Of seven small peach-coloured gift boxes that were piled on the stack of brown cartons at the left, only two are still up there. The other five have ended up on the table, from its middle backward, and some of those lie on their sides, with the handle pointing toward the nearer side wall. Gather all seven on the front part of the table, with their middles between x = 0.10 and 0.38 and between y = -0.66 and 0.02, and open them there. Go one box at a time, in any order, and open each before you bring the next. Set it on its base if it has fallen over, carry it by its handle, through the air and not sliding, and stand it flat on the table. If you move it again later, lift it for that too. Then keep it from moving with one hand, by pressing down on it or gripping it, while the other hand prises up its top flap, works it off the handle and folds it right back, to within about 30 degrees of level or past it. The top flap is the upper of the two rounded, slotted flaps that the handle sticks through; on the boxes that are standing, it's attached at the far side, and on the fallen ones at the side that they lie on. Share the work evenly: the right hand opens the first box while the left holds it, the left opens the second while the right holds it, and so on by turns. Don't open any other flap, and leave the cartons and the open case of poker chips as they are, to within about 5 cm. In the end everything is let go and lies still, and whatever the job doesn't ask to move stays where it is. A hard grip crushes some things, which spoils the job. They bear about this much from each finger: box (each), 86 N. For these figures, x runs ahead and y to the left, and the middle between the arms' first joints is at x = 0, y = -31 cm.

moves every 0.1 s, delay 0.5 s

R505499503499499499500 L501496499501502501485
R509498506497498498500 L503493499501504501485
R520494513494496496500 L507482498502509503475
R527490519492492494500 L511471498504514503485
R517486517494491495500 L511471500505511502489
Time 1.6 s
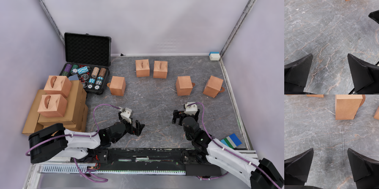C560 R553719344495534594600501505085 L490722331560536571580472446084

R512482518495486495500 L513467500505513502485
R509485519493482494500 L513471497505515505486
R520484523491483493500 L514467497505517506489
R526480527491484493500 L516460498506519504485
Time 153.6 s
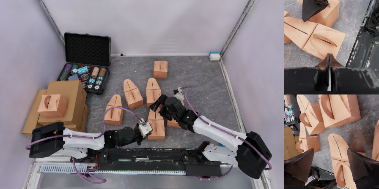C560 R517713346462564567575563482083 L508715312584538538541500409000

R500498494496497499500 L517449503501501488500
R500503494496497499500 L525440505502500483500
R498500496497497500500 L531432506504500478500
R497498497498497500500 L534431508504500476500
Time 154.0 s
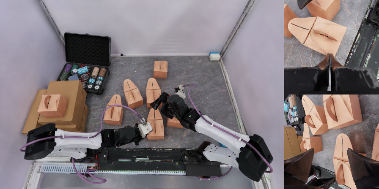C560 R517703346459560569573567485083 L504716311578551537541503409000

R497497498 L534433508505499475500
R497496499 L534436509505499475500
R498496500 L534436508505499475500
R499498501 L535435509505499474500
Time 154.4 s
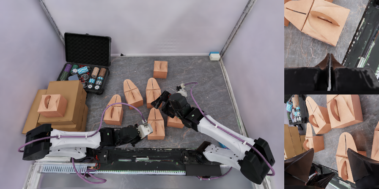C560 R518701345459561568573566485083 L498719309570563533539506408000

L536435509505499474500
L534436509505499475500
L529447507504499479500
L522463505503500484500
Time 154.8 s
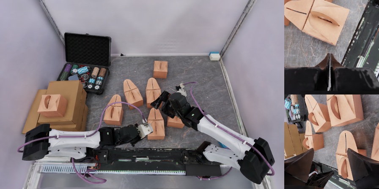C560 R517701344457562566574566486083 L498718309569564533539506408000

L517476504502500488500
L516479504502500489500
L516479504503500489500
L516479504503500489500
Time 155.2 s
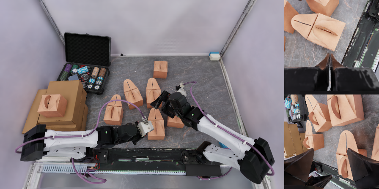C560 R517701344457562566574566486083 L503707310576555535539503408000

L515480504502500489500
L513482503502500490500
L511485503502500492500
L508489502501500494500
L505493501501500496500
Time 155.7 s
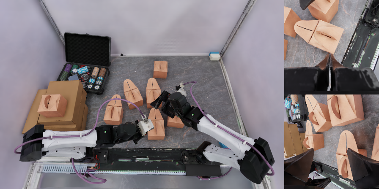C560 R517701344457562566574566486083 L504706310577553535540502408000

L502497501
hold
L499502500
L498503500
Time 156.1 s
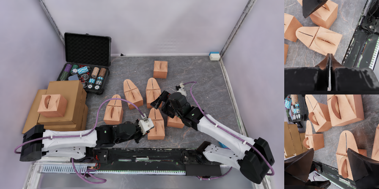C560 R517701344457562566574566486083 L507702311581547536540501408000

L498503500
L498503500
L498503500
L498503500
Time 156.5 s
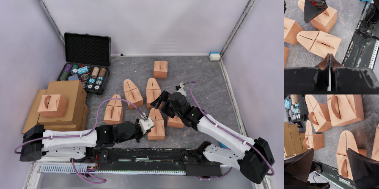C560 R517701344457562566574566486083 L508701311582544536540500408000

L498503500
L498503500
R500499496501500499490 L494500504500498502500
R499498492502499498490 L490497507499497502500
R498496483505496496481 L480489516499494502500
R498493475507494493488 L473480522499491502500
R500495475506494493491 L475479520499492501500
R503500472506494490488 L473479519498492502500
R505504472506495488489 L471485518497492504500
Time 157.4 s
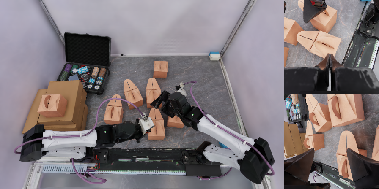C560 R517700345458561567574566486074 L507701312582545536540500409000

R505504467507493486492 L466485521497491505500
R507505474506495488500 L473488516497494504500
R509505476506496487488 L473487515497494504500
R509504476507496487488 L472487516497494504500
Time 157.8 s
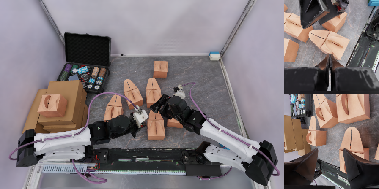C560 R514696339454557568575566496062 L501694318579543543548500412000

R507503470508494486491 L468484520497493505500
R508501477507496488500 L474485515498494503500
R509498479508497489489 L474485513498495504500
R509499479509498488489 L474486513497495504500
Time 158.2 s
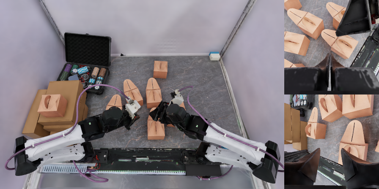C560 R513694330452554569580559508050 L492688326574545551558498418000

R508499473510495486492 L468483519497493504500
R509500480509497488500 L475486515498495503500
R511500483509499488489 L476488513497496504500
R511500482510499488489 L476490513496496505500
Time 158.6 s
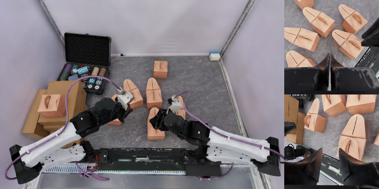C560 R512692322451554569583552519038 L484682333568546557565497424000

R509498475511496487491 L471485519496494505500
R509500481509498489500 L477488515497495504500
R511501484509500488489 L478489513496496503500
R511500484510500488489 L478489513496496503500
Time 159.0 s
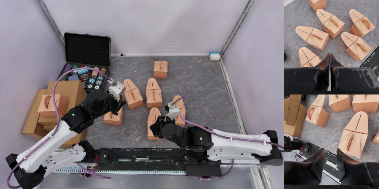C560 R510690314449551569584544530030 L476676340562547563572497431000

R509498478512497488492 L472485519495494503500
R510500484510498490500 L479487515497496503500
R513499485512499489491 L476490511496496503514
R512497484513498488491 L473492507495495503508
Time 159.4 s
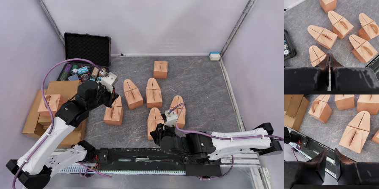C560 R509688305447549569584535540019 L468670347555548568578497438000

R510493479514496488495 L467490509495493503507
R510494481514496489500 L462491504496492503504
R513497487514498489500 L461496497495493503506
R513495490513498490500 L460500491494493502505
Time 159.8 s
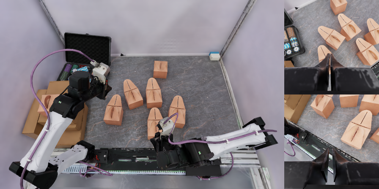C560 R508687297446549568584524549007 L460664354549550572584497446000

R513495495512499492500 L460502486495494502507
R512496500511500493500 L462503482496494502507
R513497503510501494500 L462504478496495501505
R511497505509501495500 L474502480497498501500
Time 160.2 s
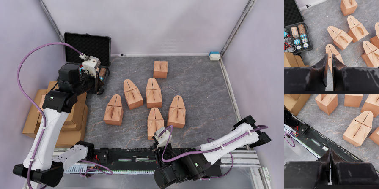C560 R506685287445548568581511558000 L447659358538552576590497457013

R510497507508501497500 L474503481497498501507
R510498508508501497500 L474502482497498501507
R510498509507501498500 L467502481496496500506
R510498508507501498500 L474501483497497500500
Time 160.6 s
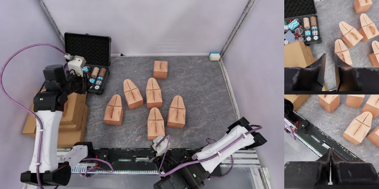C560 R506684282445548568580506560000 L433659356529554579595497468019

R509498508507501498500 L477502484497499500507
R508498507506501498500 L476505484496500499507
R507500506505501498500 L468505483496497499505
R505501504503500498500 L475504486497499499500
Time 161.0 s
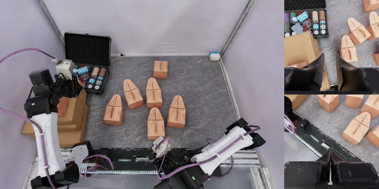C560 R507683282446548569580503560000 L421659352520556580597498477026

R503502502 L479504487497500499507
R501502501 L478503487497500498507
R501502501 L471502485498497498505
R501502501 L477504488498498498500
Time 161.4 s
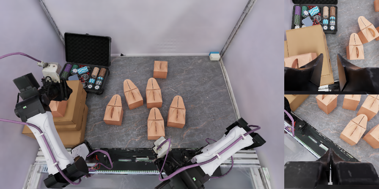C560 R508682283447545572580500560000 L407658347509557581599499489033

R501502501 L484504490498500497500
R500502500 L489503492499502497500
L489501493499501497500
L490502494499501497500
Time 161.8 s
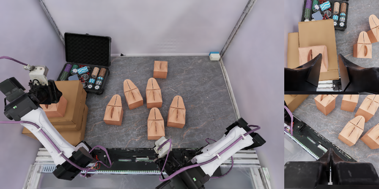C560 R509682284447544572580499560000 L395658343502559581600501497039

L495502496499501497500
L498501496500502497500
L499502497500501496500
L499502497500501496500
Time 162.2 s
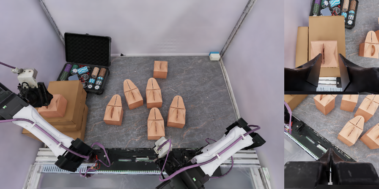C560 R509683284447544573580498560000 L387659340497560580600501503039

L499502498500501496500
L499502498500501496500
L501501499500502496500
L503501500500502496500
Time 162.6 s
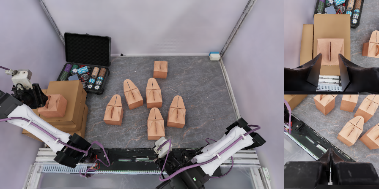C560 R509683284447544572580497560000 L383659338495561579600502505039

L506501501500503496500
L507502500500503496500
L508502500501503496500
L508502501501503496500
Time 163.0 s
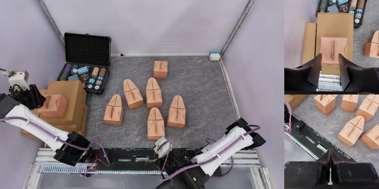C560 R509683284447544572580498560000 L381659338493561579600502507039

L507502501501502496500
L505502501500502497500
L503502500
hold
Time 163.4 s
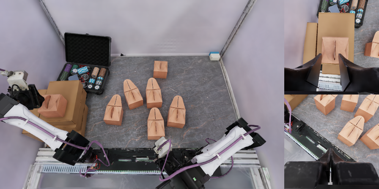C560 R509683284447544572580498560000 L380659337493561579600502506039

hold
hold
hold
hold
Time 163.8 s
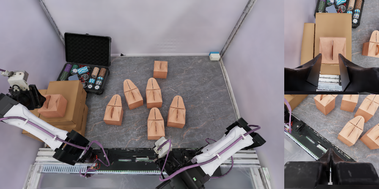C560 R509683284447544572580498560000 L382659338497561579600499504039

L500506500500500500493
L501512501500501500493
L502522502500501500490
L501531503500501501495
L499525509501501502494
L497516515502501503500
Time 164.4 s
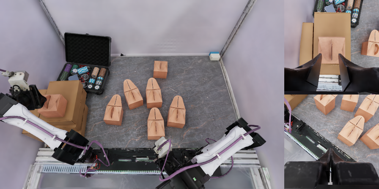C560 R509683284447544572580498560000 L382659338498561579600499504039

L495507516502500504500
L495506514501499503500
L494506508500497502492
L494506504499497502492
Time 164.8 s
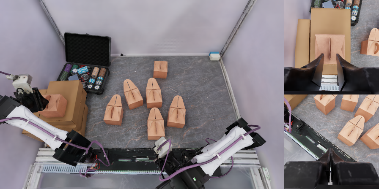C560 R509683284447544572580498560000 L383666337500562578600496504028

L495508501498496501475
L496508500498497501481
L496509500498497501488
L497509500498497501500
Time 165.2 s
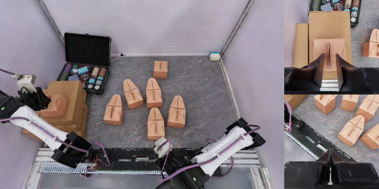C560 R509683284447544572580498560000 L383668341501560580600498500025

L497503500498497501500
L497496499497497500500
L497484499497497500496
L497472499498497500496
